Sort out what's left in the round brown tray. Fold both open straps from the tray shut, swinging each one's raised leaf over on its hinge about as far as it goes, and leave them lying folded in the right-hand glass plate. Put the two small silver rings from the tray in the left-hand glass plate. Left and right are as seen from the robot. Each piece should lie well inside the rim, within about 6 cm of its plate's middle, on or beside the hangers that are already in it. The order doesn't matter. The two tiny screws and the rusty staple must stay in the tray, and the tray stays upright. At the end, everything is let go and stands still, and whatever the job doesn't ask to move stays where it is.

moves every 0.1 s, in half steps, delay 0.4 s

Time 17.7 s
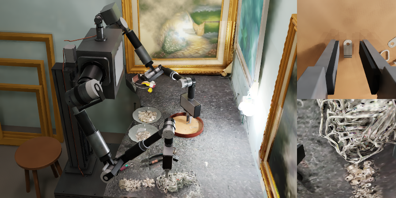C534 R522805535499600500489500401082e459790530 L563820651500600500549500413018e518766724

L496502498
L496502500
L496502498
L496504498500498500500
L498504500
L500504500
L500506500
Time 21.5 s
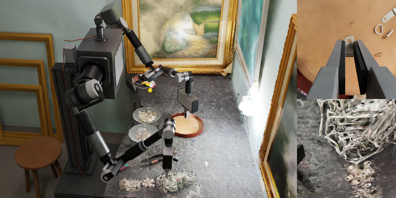C534 R522805535499600500489500401082e459790530 L556807649500600501550501414007e518765721

hold
L470512483498500502500e485514496
L393538443490502505500e448546482
L305554404483502512500e404576468
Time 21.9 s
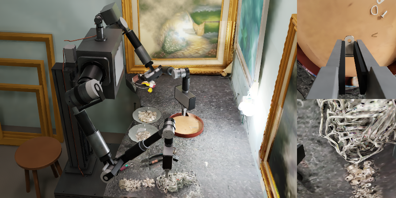C534 R522805535499600500489500401082e459790530 L553802646500600500550500413007e516766718

L252544388476502519500e377582459
L264518401474502521500e379568463
L336500437484500516500e415542475
L433496475493500507500e464516488
L487498493
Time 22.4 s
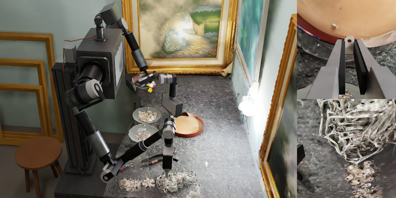C534 R522805535499600500489500401082e459790530 L519811630492599489550494414007e504775714

hold
hold
hold
L500512500
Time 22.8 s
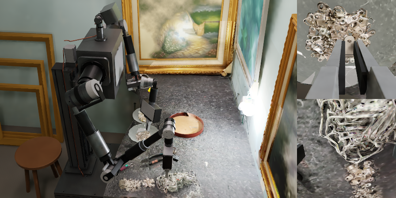C534 R522805535499600500489500401082e459790530 L498811621486597481551491414007e491783710

L498524500
L498530502
L500530502
L500530502e478512502
L498526502e474512499
L496518500
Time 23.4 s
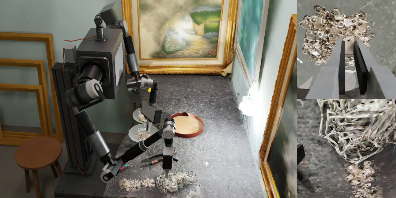C534 R522805535499600500489500401082e459790530 L498814621486597481551490414007e489784711

L498510500
L500504500500500502514
L500502500500500502514
L500500500500500500505
